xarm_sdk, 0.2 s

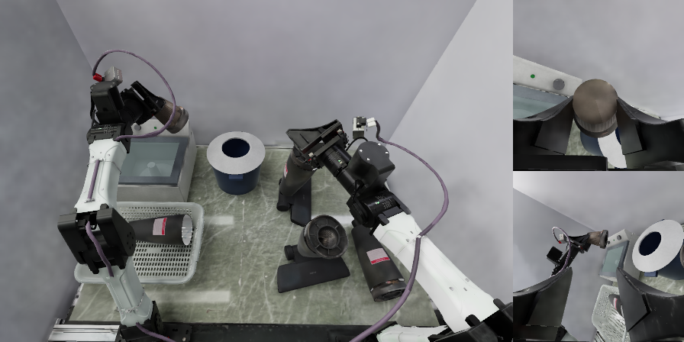R 402 -51 434, 84 54 7, 33 -39 -86, 63. L 589 385 366, 98 -5 -20, 8 -82 57, 56. Camera -60 33 867, 63 2 -78, 6 -100 2
right.set_servo_cartesian([402.1, -50.9, 434.0, -85.1, -30.4, -59.9])
right.set_gripper_position(612)
left.set_servo_cartesian([589.3, 385.0, 366.4, 109.4, -52.7, 71.3])
left.set_gripper_position(546)

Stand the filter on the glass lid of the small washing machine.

right.set_servo_cartesian([359.6, -79.9, 376.6, -101.6, -48.2, -46.9])
right.set_gripper_position(622)
left.set_servo_cartesian([593.8, 457.6, 328.7, 135.8, -64.3, 59.2])
left.set_gripper_position(340)
